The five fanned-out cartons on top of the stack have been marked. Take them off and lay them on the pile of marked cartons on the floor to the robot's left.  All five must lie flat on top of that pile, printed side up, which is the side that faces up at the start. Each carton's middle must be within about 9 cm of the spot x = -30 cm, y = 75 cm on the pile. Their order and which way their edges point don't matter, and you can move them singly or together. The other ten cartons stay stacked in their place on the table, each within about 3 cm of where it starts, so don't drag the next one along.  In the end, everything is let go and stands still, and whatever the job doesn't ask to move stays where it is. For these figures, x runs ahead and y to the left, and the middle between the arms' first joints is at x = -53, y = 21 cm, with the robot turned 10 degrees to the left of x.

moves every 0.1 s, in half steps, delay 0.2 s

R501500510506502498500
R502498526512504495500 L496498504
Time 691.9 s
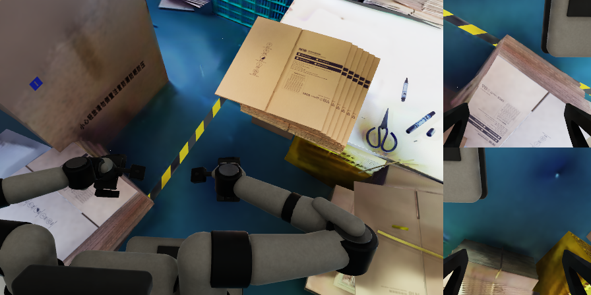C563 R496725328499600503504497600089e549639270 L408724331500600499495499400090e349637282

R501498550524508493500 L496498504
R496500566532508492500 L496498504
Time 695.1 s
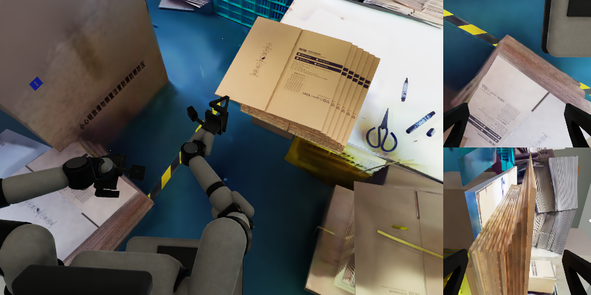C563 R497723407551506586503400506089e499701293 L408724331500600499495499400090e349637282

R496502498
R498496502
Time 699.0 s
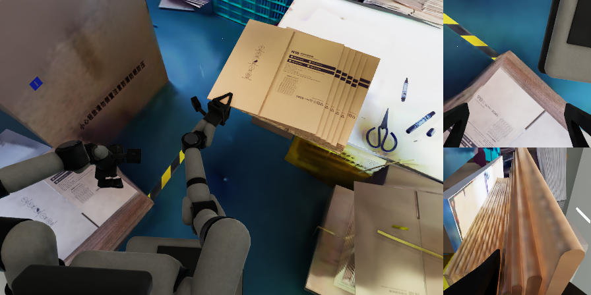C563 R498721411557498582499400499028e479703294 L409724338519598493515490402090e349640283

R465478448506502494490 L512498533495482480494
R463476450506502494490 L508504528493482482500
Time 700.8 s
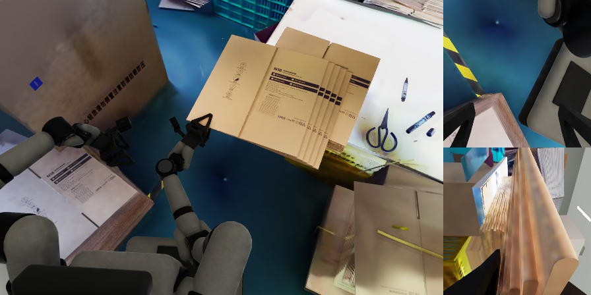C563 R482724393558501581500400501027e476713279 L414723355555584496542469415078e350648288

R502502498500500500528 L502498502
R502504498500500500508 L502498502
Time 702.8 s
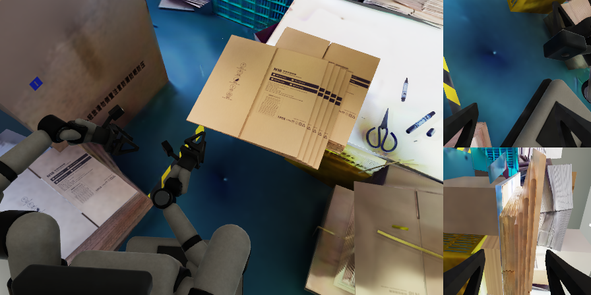C563 R478729372543516589507401515056e493719257 L417722367576565509552448432070e351657289

R549544475468476506500 L510502533490474475495
R553548473468478506500 L510502533490472475495
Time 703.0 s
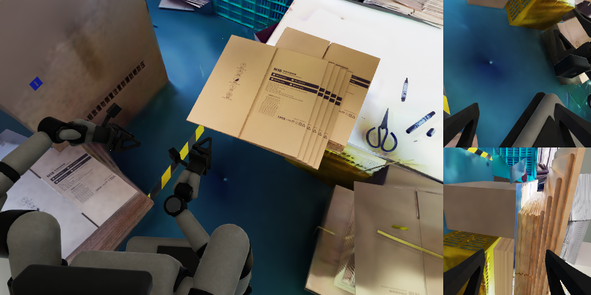C563 R482734370534528590508404526056e503718254 L418722370580558514553441439070e351660290

R550552471466478508500 L510504531490472475495
R548554469464478508500 L510504531490474475500
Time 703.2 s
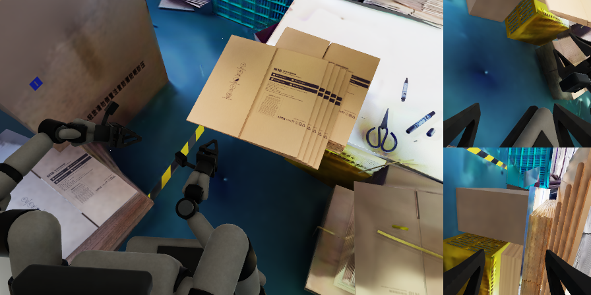C563 R487737368526537589508407536056e512716251 L419722374584551520553434446065e352663290

R554548467468478506500 L518504527491474477500
R556546463472478504500e591442479 L529504520491474477500
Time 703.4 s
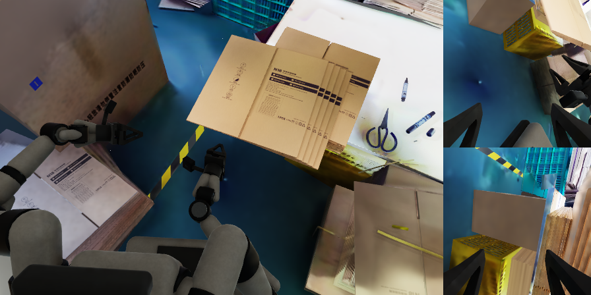C563 R492742365518548586509412548056e520712247 L420722377586544527551428453063e353666290

R538534472480486501500e564456490 L524504507495486484500
R540524472486488497500 L532504496495488486500
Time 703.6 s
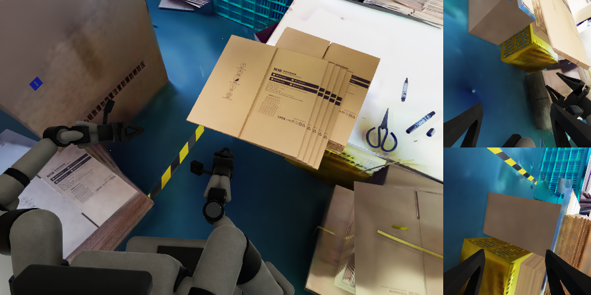C563 R499747362510558581507419558056e530706245 L422723380586537535549421462063e354669290

R546518467490486499500 L546498493495486484500
R566530456488484497500 L559498487495486482500
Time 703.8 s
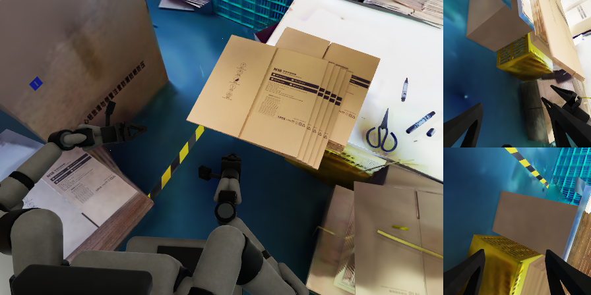C563 R500748360506561579506421561056e534703244 L423723381586534538548420465063e354671289

R540526468490490497500 L537504488495492490500
R532522466490488497500e544448497 L541508484495492490500
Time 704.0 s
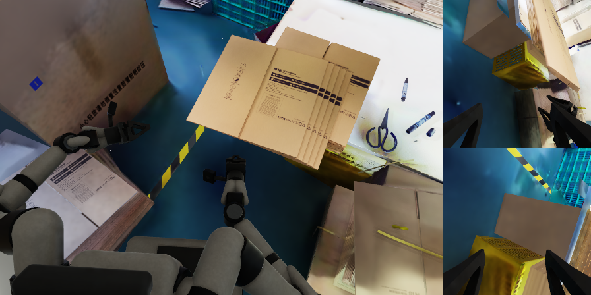C563 R507751357503563577502423563056e538699241 L428722381585529544545417468063e354673288

R540522462490486499500e552432499 L551504485495488486500
R568528456488484495500 L569506476493486482500
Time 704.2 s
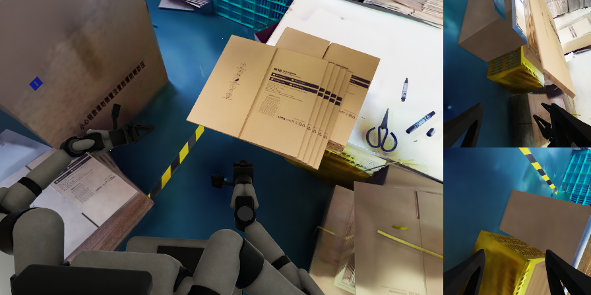C563 R510752353498566575499425566056e544692240 L431722381584526548543415471063e355676287

R544522467492488494500 L551508477493492488500
R542530461490488495500 L545506481493492488500
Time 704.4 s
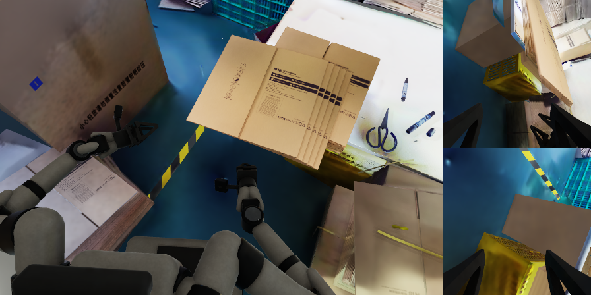C563 R516753350495567574495426567056e549686241 L438722379583522551539412475063e356679286

R550530459488486499500 L551502485493488486500
R571534454486486495500 L567500480493486482500
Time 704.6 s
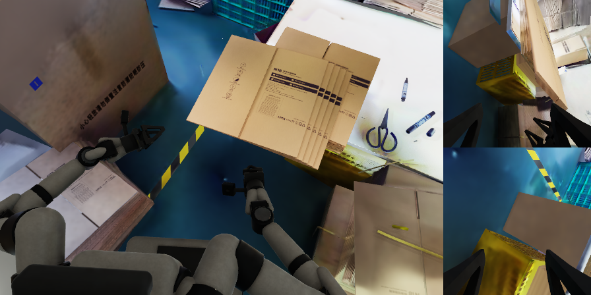C563 R516755347492569572493427568056e551681241 L439723379582521554538410477063e357681285

R546528465490488493500e530400574 L555504475495494486500
R544530461488484493500e514412573 L547504481495492486500
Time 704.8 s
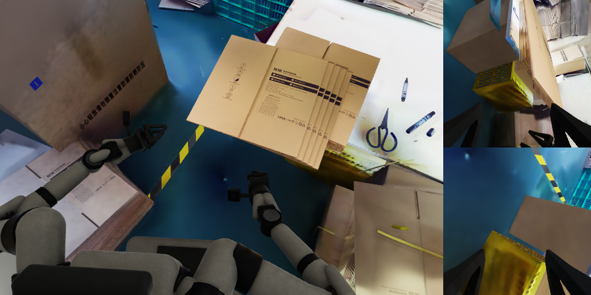C563 R523757344490571570492429570056e555672246 L445722378579518558534408481063e358685285

R558526461488486497500 L551502485495488486500
R576516471492486492500 L567500478493486482500
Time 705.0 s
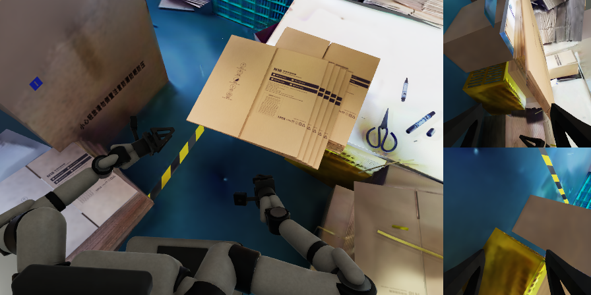C563 R525761339486574566487433573056e557663252 L448723377578515561531407483063e360688284

R554498495498488492500 L555500477495494486500
R549510481494488494500 L549500483495492488500
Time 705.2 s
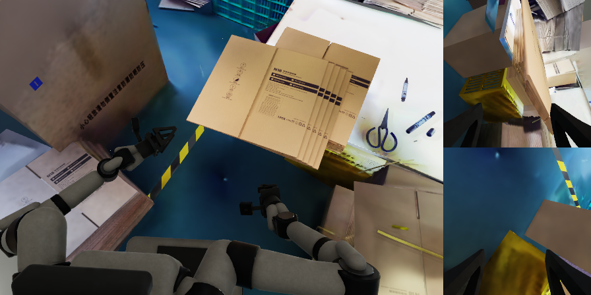C563 R532763335484577562483436575056e557658256 L453723376575512565526404487063e363692283

R556520467490486497500 L553498487495486486500
R574526458490486493500 L571498478495484480500
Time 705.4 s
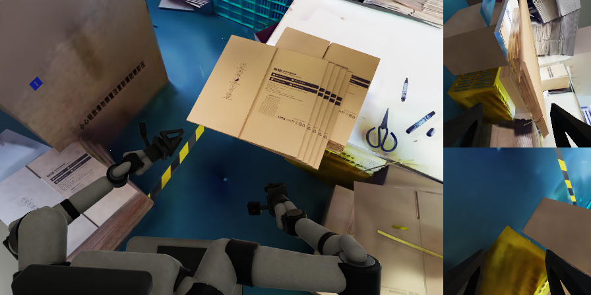C563 R534763335482577561480437575056e557655259 L456724376573511568524403489063e366696282

R549514475494490494500e501500490 L555498475495494486500
R531510480496492496500e501508484 L551496483495490486500
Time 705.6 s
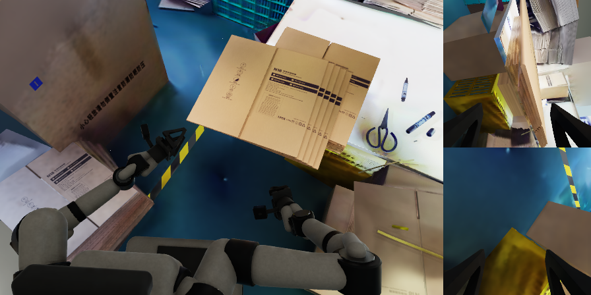C563 R542765331480580557475440576056e557654259 L462724375569507572518402492063e370700281

R529508488496494498500 L561496486495484482500
R534504496498496496500 L567496482495486480500
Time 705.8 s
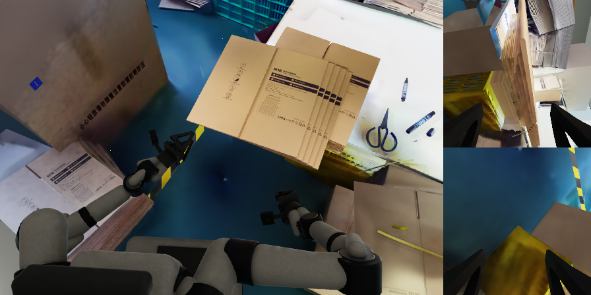C563 R543768326478581554473442577056e557654259 L465724374566506575515401495063e374704279

R524500501 L572504472493488484500
R508500500 L565504480495484488500
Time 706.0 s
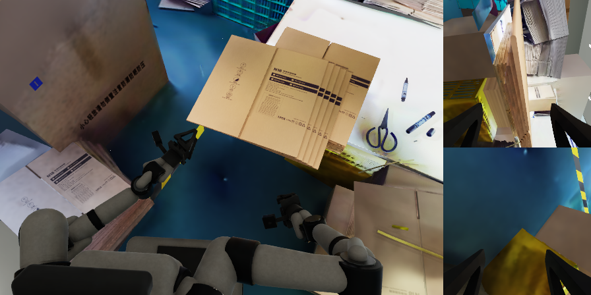C563 R546768326478582553472443577056e557655258 L474722372563501578506400497063e379707278

R508500500 L567502480495486488500
R506500502 L576496471498490492500
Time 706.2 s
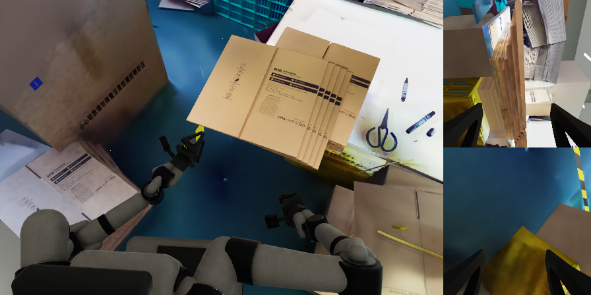C563 R547768326478582553472443577056e557655258 L477723371557501582504400498063e386711277

R506502502 L571498476500488496500
R506502500 L578496471500488496500
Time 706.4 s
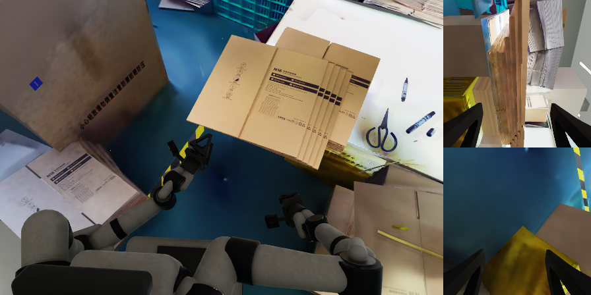C563 R547768326478582553472443577056e557655258 L484723369553500585501400500063e393713276

R508500502 L553494479500494498500e544504505
R506500502e501504490 L543494483500496498500e535498508
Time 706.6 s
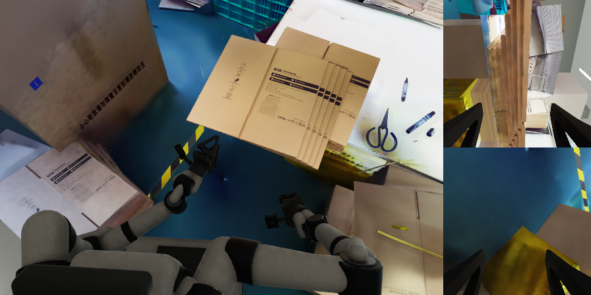C563 R547768326478582553471443577056e557655258 L491724367549500587500400500063e399715275

Re501506488 L539494488502494502500
R500498504 L545496485502494500500
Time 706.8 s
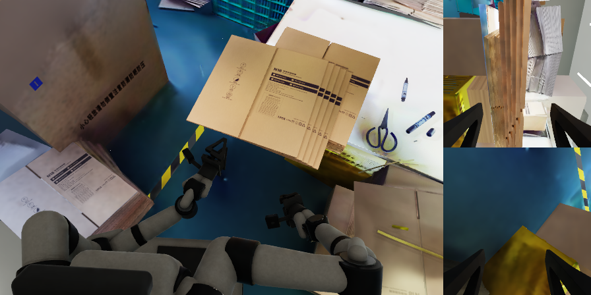C563 R548768326479582553470443576056e557655257 L495724366546500589500400500063e405715275

L547488479502498498500
R498502496 L531496486500496500500
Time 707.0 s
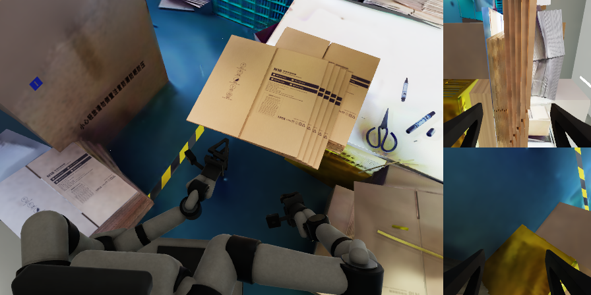C563 R548768326479582553470443576056e557655257 L499724364545500589500400500063e407715275

L525498489
L525496487
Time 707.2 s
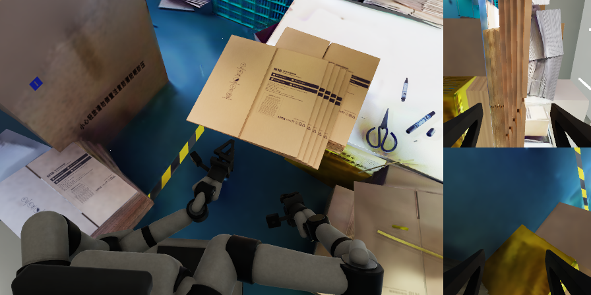C563 R548768326479582553470443576056e557655257 L501723364543500591500400500063e411715275

L521496489502500500500
L519498489
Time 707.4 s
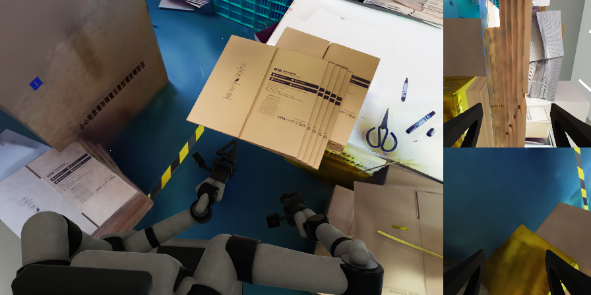C563 R548768326479582553470443576056e557655257 L503723363542500591499400500063e413715275

L519496489500500500500
L517494489
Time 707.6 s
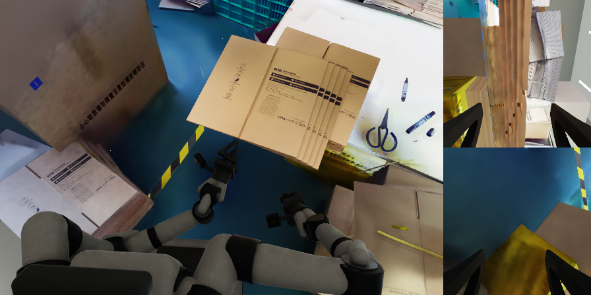C563 R548768326479582553470443576056e557655257 L504724363541500591500400500063e414715275

L517494489502500500500
L513498489
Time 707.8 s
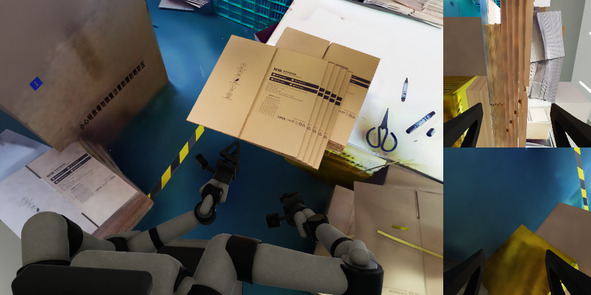C563 R548768326479582553470443576056e557655257 L505723363541500591499400500063e415715275

L512498491
L508494494e498496508
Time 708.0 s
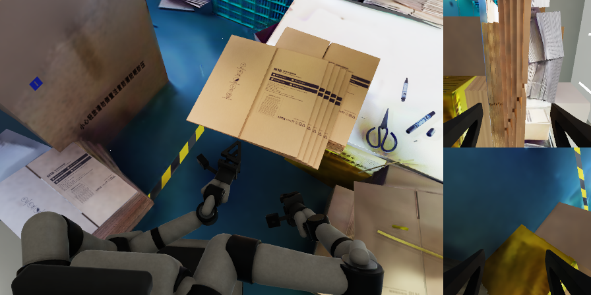C563 R548768326479582553470443576056e557655257 L506724362540500592499400500063e416715275

L508494494e498496508
L508496494
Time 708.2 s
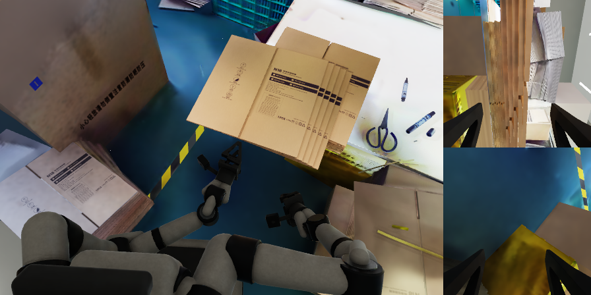C563 R548768326479582553470443576056e557655256 L506724362540500592499400501063e416715275

L504498496
L504498496
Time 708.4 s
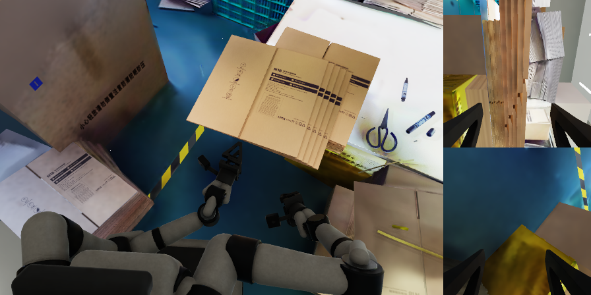C563 R548768326479582553470443576056e557655256 L506723362540500592499400501063e416715275

L504498496
L502498498
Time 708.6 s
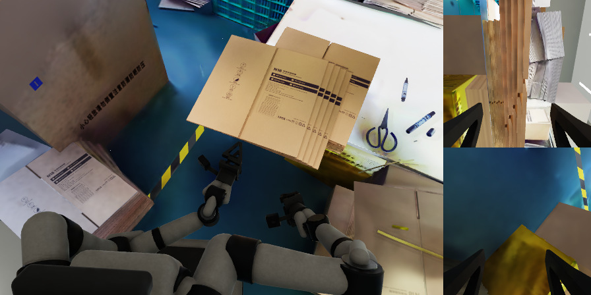C563 R548768326479582553470443576056e557655256 L507723361540500591499400500063e416715275

hold
hold
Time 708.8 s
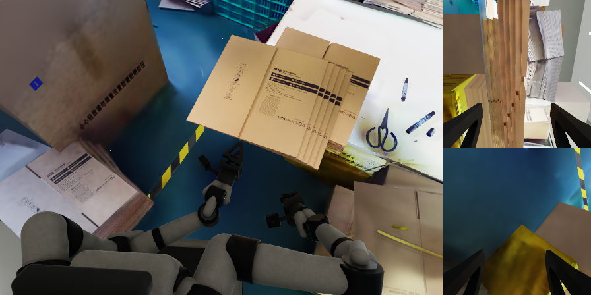C563 R548768326479582553470443576056e557655256 L507723361541500591499400500063e416715275

L507500518500500500495
L512502533500498500495
L521504555500498498493
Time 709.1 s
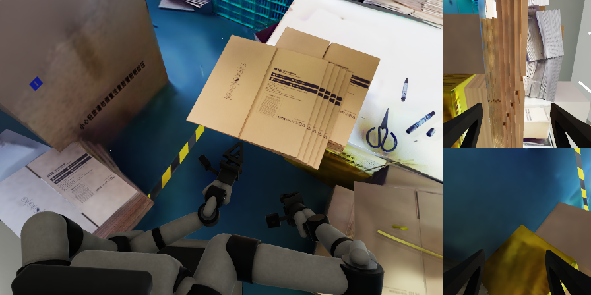C563 R548768326479582553470443576056e557655256 L507724361541500591500400500061e417714276

L524496575
L519494559
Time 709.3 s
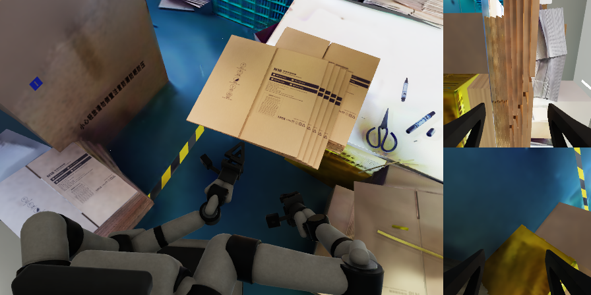C563 R548768326479582553470443576056e557655256 L509725366541500591501400500056e420713278

L519492549
L523496551
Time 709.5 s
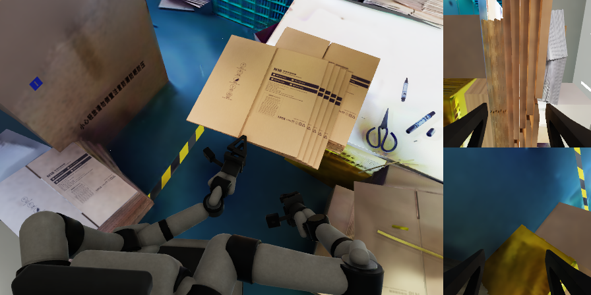C563 R548768326479582553470443576056e557655256 L511725372540500592500400500054e424711281

L515500549
L514490537
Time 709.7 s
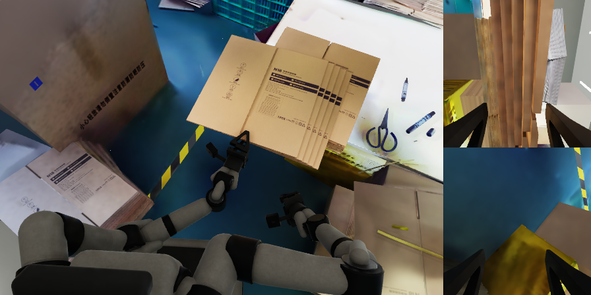C563 R548768326479582553470443576056e557655256 L513726376540500591501400500054e427709284

L509492518500500498460
L501498510498500500460
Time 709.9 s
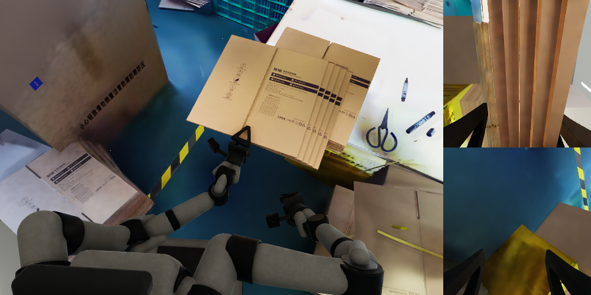C563 R548768326479582553470443576056e557655256 L515725380541499591500400499054e429707286

L498502504498500500461
L498500504500500498473
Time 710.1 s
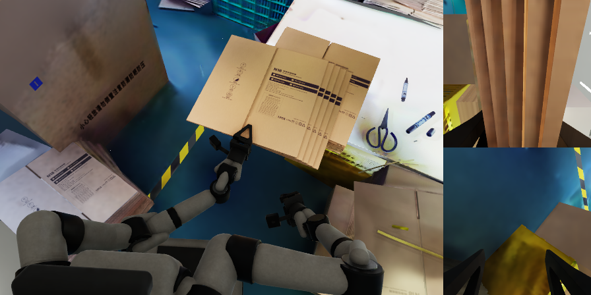C563 R548768326479582553470443576056e557655256 L515724380541499591500400499028e430707287

L498500504500500498473
L496500504500500500473
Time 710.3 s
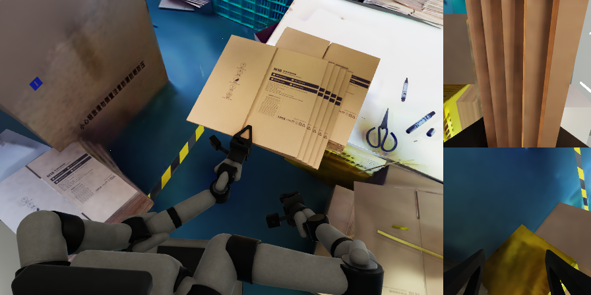C563 R548768326479582553470443576056e557655256 L515724380541499591500400499028e430707287

L494490502
L490478499
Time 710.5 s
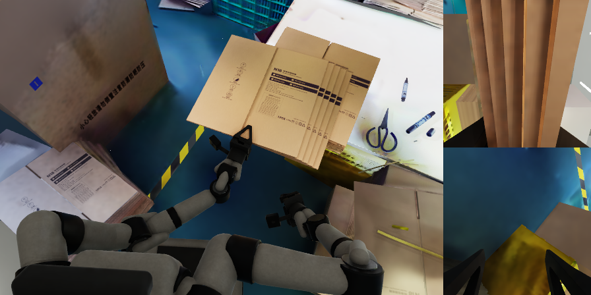C563 R548768326479582553470443576056e557655256 L515724381541500591500400500028e430707287

L484458495
L477444491
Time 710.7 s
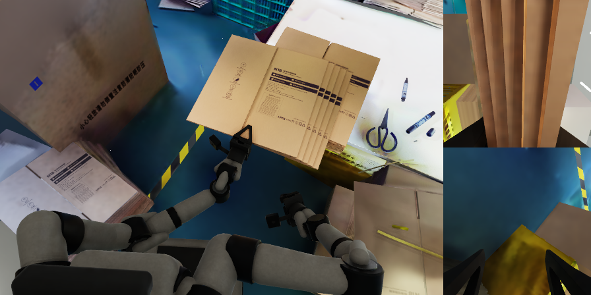C563 R548768326479582553470443576056e557655256 L515724381541500591500400500028e429707287

L482446493
L488452495
